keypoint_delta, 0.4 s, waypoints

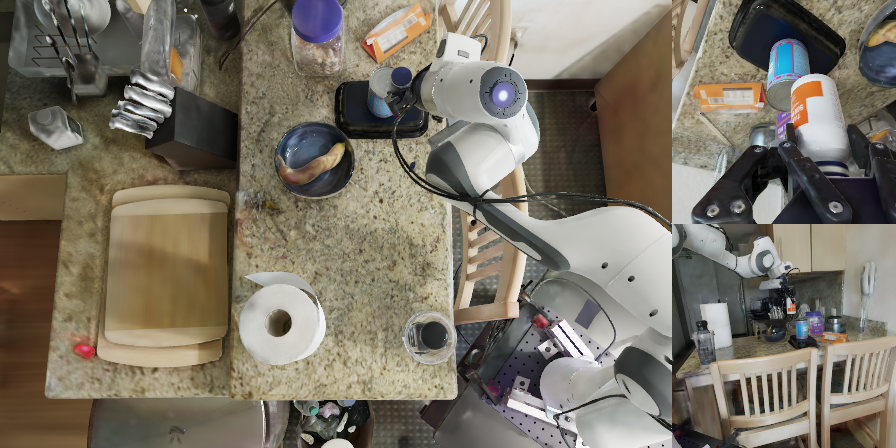R 121 980 488, -29 85 44, -84 0 -55, 50. Camera 1253, -1 98 22, 100 1 0

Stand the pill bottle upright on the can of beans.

R482500561483500492509500504
